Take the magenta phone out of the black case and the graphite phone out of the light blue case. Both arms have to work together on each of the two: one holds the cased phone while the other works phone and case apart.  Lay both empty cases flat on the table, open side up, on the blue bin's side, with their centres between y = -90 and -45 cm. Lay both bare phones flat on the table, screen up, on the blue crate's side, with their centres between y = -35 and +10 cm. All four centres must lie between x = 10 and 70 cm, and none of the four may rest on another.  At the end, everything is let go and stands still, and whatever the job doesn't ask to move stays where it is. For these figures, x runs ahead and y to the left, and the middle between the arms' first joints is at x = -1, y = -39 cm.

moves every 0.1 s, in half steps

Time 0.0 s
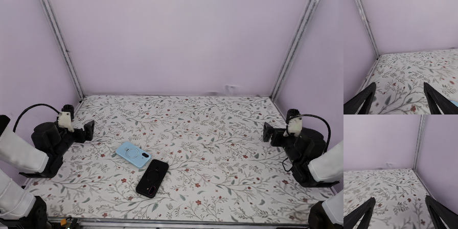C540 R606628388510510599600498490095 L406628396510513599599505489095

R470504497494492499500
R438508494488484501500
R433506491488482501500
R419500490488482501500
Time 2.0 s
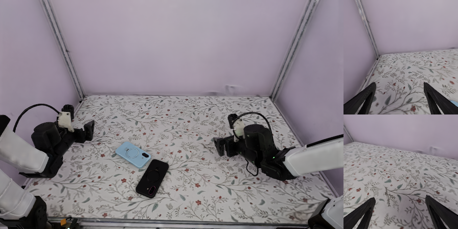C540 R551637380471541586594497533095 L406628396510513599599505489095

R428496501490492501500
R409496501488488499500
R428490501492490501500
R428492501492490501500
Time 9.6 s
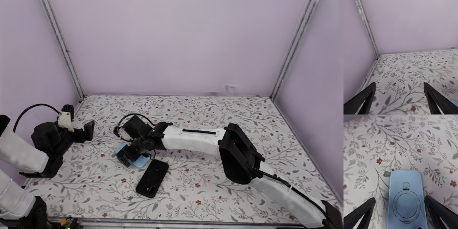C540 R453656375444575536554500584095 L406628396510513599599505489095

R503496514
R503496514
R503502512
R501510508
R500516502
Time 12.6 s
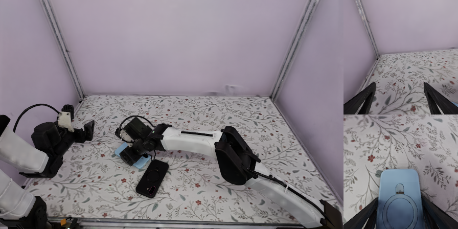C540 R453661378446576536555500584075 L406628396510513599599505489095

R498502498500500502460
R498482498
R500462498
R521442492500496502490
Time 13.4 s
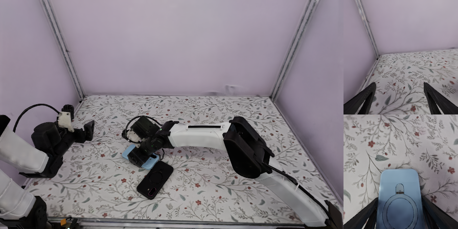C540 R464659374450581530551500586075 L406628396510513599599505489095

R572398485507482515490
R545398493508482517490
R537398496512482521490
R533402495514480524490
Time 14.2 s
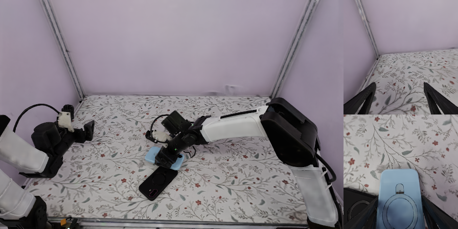C540 R489654367447582521540502592075 L406628396510513599599505489095

R554426485510478521490
R539430490510480519490
R541434492510480519490
R541438488512478519490
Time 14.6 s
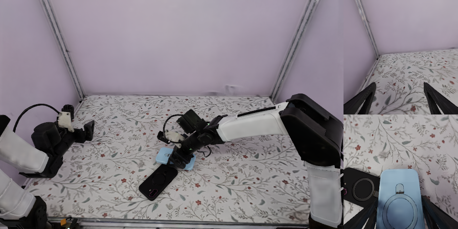C540 R499652365445581518534503594075 L406628396510513599599505489095

R558448480510476517490
R546448485508480517490
R543448488510478517490 L511500495497506494460
R544452486510476517490 L521500490493512485460
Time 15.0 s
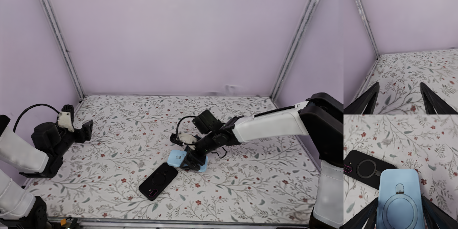C540 R512652362442580514527503596075 L407628396510514599599505489069

R559462478508474517490 L530500485492518479460
R546462483507478515490 L530496485494518481465
R546466483507478515490 L538500480490520479470
R546472481507476515490 L545506474486522478486
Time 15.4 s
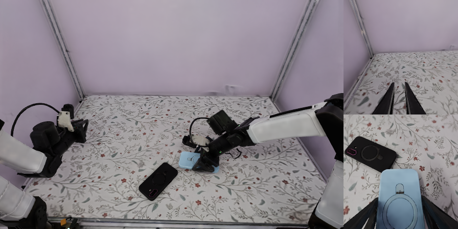C540 R522652360440580510520503598075 L410627394518515597598496482022

R563482470505472513490 L551506469484524476500
R553480477505476513490 L543508472486520480500
R551486475505476513490 L549514469482520478500
R549492469503472512490 L552518467480522478500
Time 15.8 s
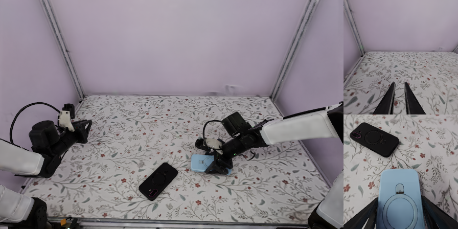C540 R532654358439579508515501599075 L415626392526516595596488475021

R562504464501472512490 L560516464478524476500
R558512468501470510490 L569514457475528471500
R547518469501468510490 L577514452471532469500
R523514470501472512490 L584516446465534468500
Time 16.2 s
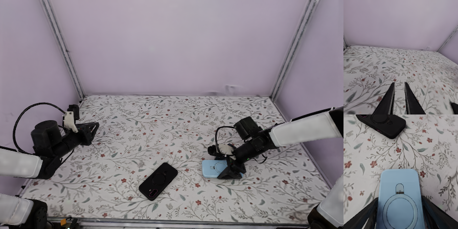C540 R544659355438578503504500600075 L425626387541519589589473464021

R507516475499478512490 L586518447463534468500
R498512476495484510490 L588518447459534470500
R492502483495488510490 L586514449459532472500
R491498485495492508520 L585506452458532474500
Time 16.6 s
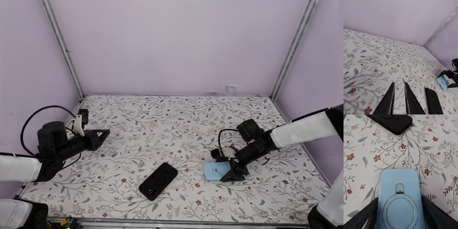C540 R545660354436577501499498600075 L438629379558527577578455457021

R492498483493494507520 L585494456460530474500
R492494483493494491520 L585492456460530476500
R494492481493496475500 L585494454460528476500
R495486485494498461500 L583494452458528480500
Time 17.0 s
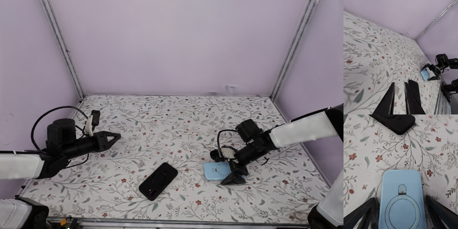C540 R545660353439579498496499600094 L451629372571532562566439456021

R497478494499500452500 L583492454458528482500
R498474500500504446500 L583492456457526484500
R502474500500508442500 L583496456455526487500
R500476498500510440500 L581502452453526489500
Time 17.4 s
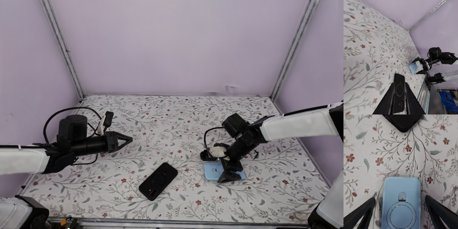C540 R541657353457590500492497600094 L463627366581537546556427460021

R499484494500512438500 L581500452453526491500
R503496492497514435500 L579498452454524493500
R507500491496514437500 L577498454456524495500
R515500493497514449500 L556498464466518499500
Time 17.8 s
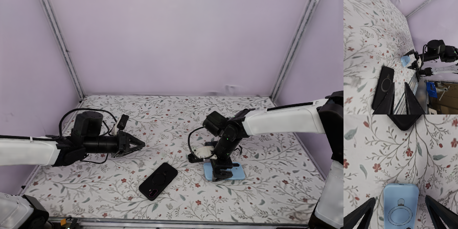C540 R536656353479598501491497600094 L475628360586542529549419469021

R519496494501514454500 L547498469470516499500
R521494494500512458500 L539500472472514501500
R512492497502510462500 L541498472474514501500
R508492497501510466500 L539496474476512502500
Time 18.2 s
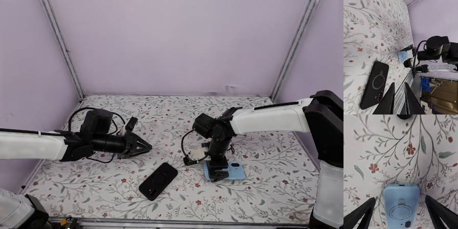C540 R536656353494600502493497600094 L481628356587545519548416476021

R515492495501508472500 L526496481482510500500
R515490495501508474500 L522496484484510500500
R515490495501508474500 L520496486484510500500
R510490497501508474500 L524496484484510500500
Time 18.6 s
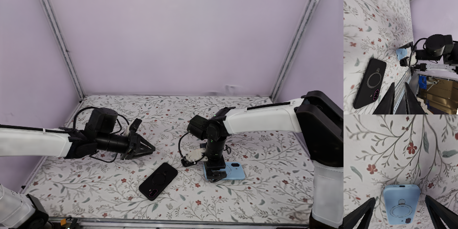C540 R536657353502600502494498600094 L484628355588546514548415480021

R508490497503506472500 L524494482484512500500
R509490495503506472500 L524494480484512502500
R511490495503506472500 L522494482484512502500
R513488495502506478500 L518494486486510501500
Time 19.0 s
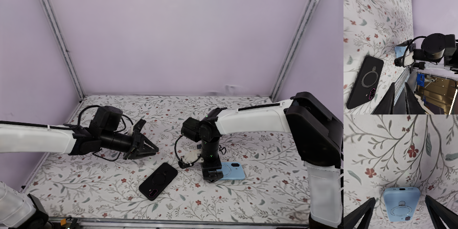C540 R534657353510599503495497600094 L487628353588548508548414483021

R516488498502506482500 L511496487490508501500
R516486498501504486500 L507498491492506499500
R514486497501504488500 L505496490494504499500
R510486499501504490500 L507494493496504500500
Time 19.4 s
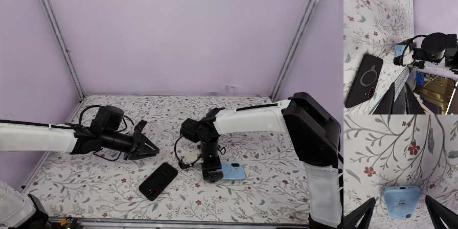C540 R535657353513599503495497600094 L487628353587548506549414484021

R508488497501504490500 L507494493496504500500
R509494495499502492500 L507494495
R509498495499500494500 L504494496
R506502497
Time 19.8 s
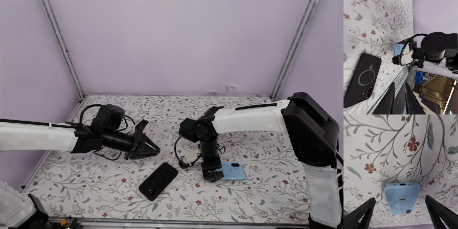C540 R536656353517598503497497600094 L488627352588548504548414485021

hold
hold
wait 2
R494502503500502502500
R487504507
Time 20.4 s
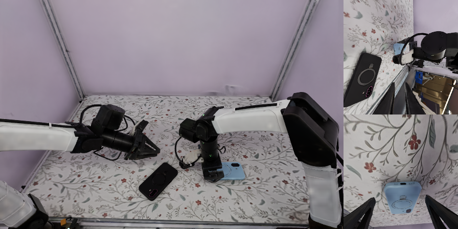C540 R537656353518598503497497600094 L488627352588548504548414485021

R483506508
R481504508502504504500
R487502505
R492498501
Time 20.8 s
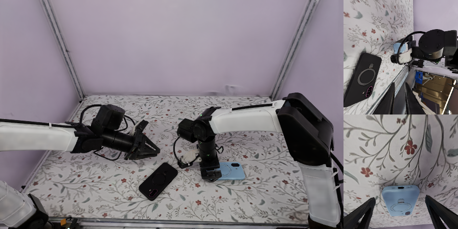C540 R535657354518598503498497600094 L488627352588548504548414485021

R492498501
R492498501
R492498503
R492498501
R492504501500500502500
R492510501
R494512501498500498500
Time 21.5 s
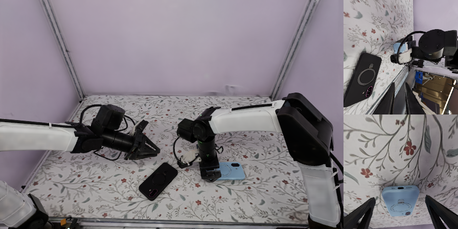C540 R535657354518598503498497600094 L488627352588548504548414485021

R496518502
R498520502496500496500
R500520500
R500518500496498496500
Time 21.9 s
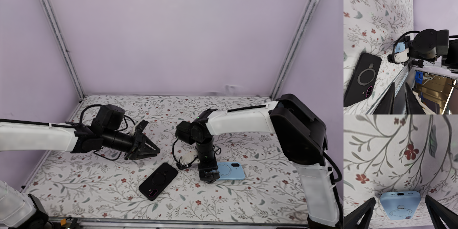C540 R535660354519598502499498600094 L488627352588548504548414485021

R500518500
R500518500
R500518500496498496500
R500500500500500500500
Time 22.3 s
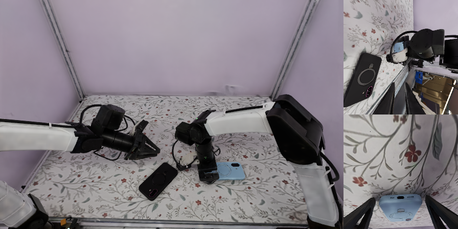C540 R535661354521598501499499600094 L488627352588548504548414485021

hold
hold
hold
R500500500500500500460
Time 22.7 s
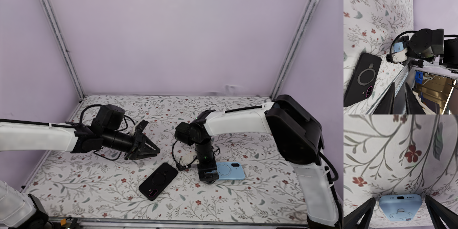C540 R534661354521598501499500600088 L488627352588548504548414485021

R500500498500500500460
R500500500500500500460
R502500500500500500460
R502500498500500500460
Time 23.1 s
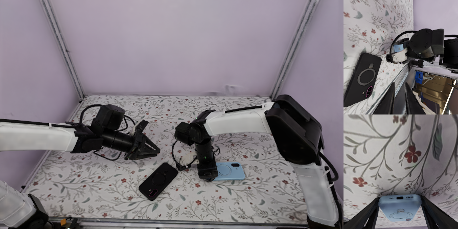C540 R534661354521598501499500600075 L488627352588548504548414485021

R502500498500500500460
R500492498498500516490
R500486498497500532490
R500478500497500546490
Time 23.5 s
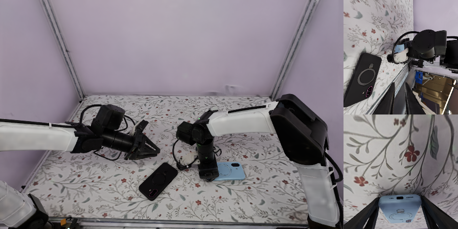C540 R534661354515599502499498600075 L488627352588548504548414485021

R496472498492498557490
R494466501494498560490
R490462503496496562490
R488462503496494562490
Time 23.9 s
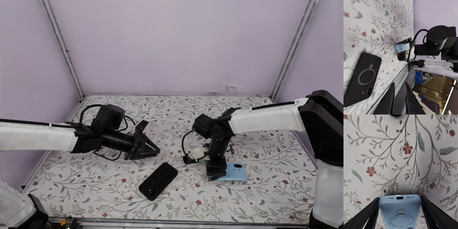C540 R536657353489599499501501600075 L488627352588548504548414485021

R488464501496494562490
R490464501497494564490
R490464501497494564490
R490460501499494566490 L524508502496498500500
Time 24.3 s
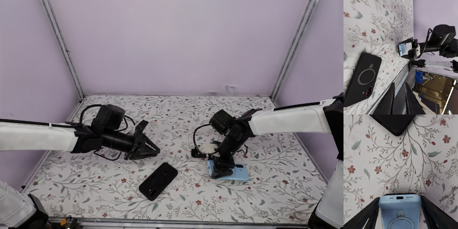C540 R537654353464593498502503600075 L488627352587548504548414485021

R488458503501494566490 L546514505492496499500
R488460501502492562490 L572520507490494499500
R486460501504492557490 L583520513490492499500
R486460501505492553490 L589516517492490497500
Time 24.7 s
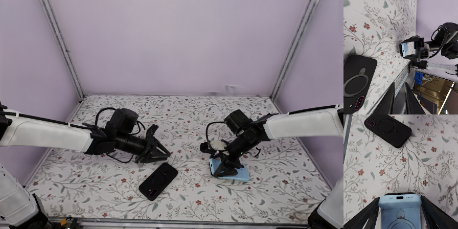C540 R538652353445583498503505600075 L496632351587550501550414489021

R484466500506492543490 L562504518494490497500
R486462501506492543490 L562506518494490497500
R488462501506492543490 L564510519494490497500
R490458501505492547490 L583518517494490497500
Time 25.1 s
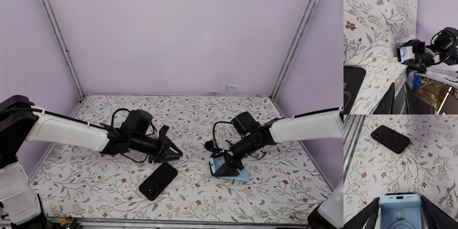C540 R538651353434575498502505600075 L507634353587550503550414493021

R490458501506492543490 L569520513494492497500
R490460501508494543490 L561518508492492499500
R490460499508494541490 L551510513494490497500
R492458499508494541490 L553506515494490497500
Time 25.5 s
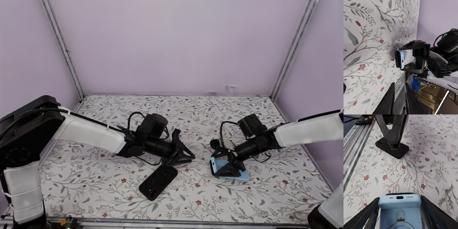C540 R539650353423564499502505600075 L519638353587550503550414497021

R492458501508494539490 L545510515494492497500
R492458503506494535490 L537512508494494499500
R490462501507494529490 L523508506496494500500
R492460501507494531490 L519504506496494500500
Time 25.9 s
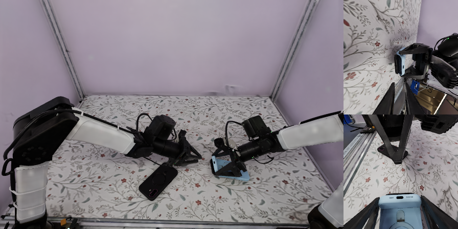C540 R539648353418558499503505600075 L524640354586550503550413499021

R492462501507494533490 L517502506496494500500
R494462499506494537490 L519504506496494500500
R494462499506492537490 L520508504494496499500
R494464497508492535490 L518510504494496499500
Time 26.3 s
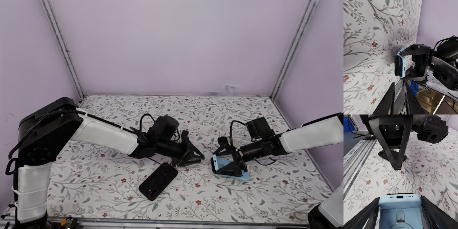C540 R540647354413550501504504600075 L527641354586550504550413502021

R494464497506492535490 L517510506494496499500
R492468497507492529490 L512504505496496500500
R492472497505490525490 L508500503
R492476495504490519490 L504498502
